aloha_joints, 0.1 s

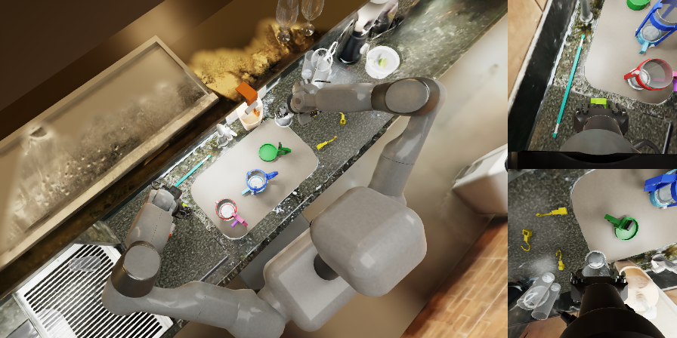R joints 82 53 -143 104 -12 20 -30, 524 -348 124, 32 -10 -94, 26 96 -1, 76. L joints -66 -62 136 -97 -84 20 27, 465 236 47, 7 -17 -98, -93 -36 0, 48. Camera 132 133 1272, 23 -18 -96, -62 -79 0
[-1.157, -1.076, 2.375, -1.700, -1.466, 0.343, 0.467, 0.53, 1.437, 0.926, -2.502, 1.809, -0.205, 0.357, -0.515, 0.85]

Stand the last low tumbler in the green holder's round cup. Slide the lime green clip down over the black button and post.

[-1.157, -1.075, 2.375, -1.700, -1.467, 0.345, 0.471, 0.04, 1.478, 0.923, -2.509, 1.811, -0.223, 0.395, -0.509, 0.40]
